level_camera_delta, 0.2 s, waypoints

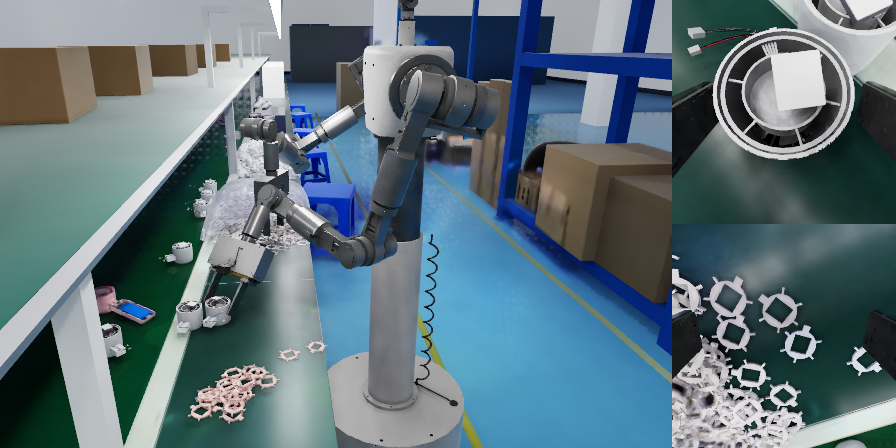R -203 562 1513, -1 100 0, -31 -1 -95, 94. L -295 624 1107, -36 77 -53, -82 0 57, 80. Base. Camera 663, 0 34 94, 100 0 0

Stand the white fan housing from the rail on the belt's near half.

R500500500500500500500 L500503498499500500466 B500500500
